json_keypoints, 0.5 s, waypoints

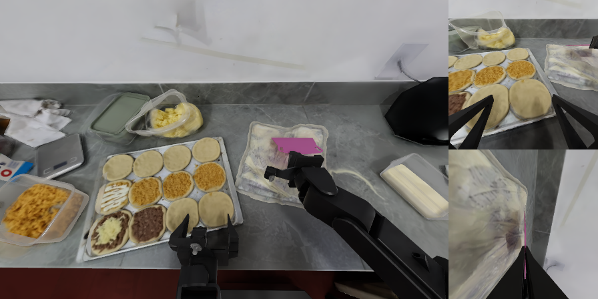R 620 -19 78, 91 0 -41, 41 -1 91, 1. L 437 232 63, 93 0 -38, 0 -100 0, 99. Camera 368 185 493, 54 1 -84, 0 -100 -1
{"right": {"points": [510.3, -18.7, 126.9, 615.3, -19.1, 67.9, 624.1, -19.3, 87.4]}, "left": {"points": [325.5, 232.2, 108.4, 436.9, 172.8, 63.5, 436.5, 291.9, 63.0]}}

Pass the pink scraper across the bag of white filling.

{"right": {"points": [439.9, -8.6, 125.9, 546.4, -8.3, 69.7, 554.2, -8.5, 88.2]}, "left": {"points": [325.7, 234.2, 109.7, 437.1, 174.7, 64.9, 436.7, 293.8, 64.4]}}
